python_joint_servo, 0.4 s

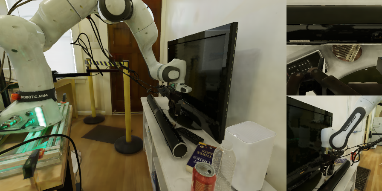R joints -9 53 9 -93 -12 144 23, 659 -6 75, -5 1 -100, 29 96 0, 88. Camera 167 -666 433, 39 88 -27, 92 -40 0
arm.servo_j([-0.160, 0.933, 0.158, -1.619, -0.201, 2.509, 0.408])
arm.gripper.move(0.088)

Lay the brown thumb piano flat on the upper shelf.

arm.servo_j([-0.156, 0.972, 0.154, -1.594, -0.205, 2.524, 0.410])
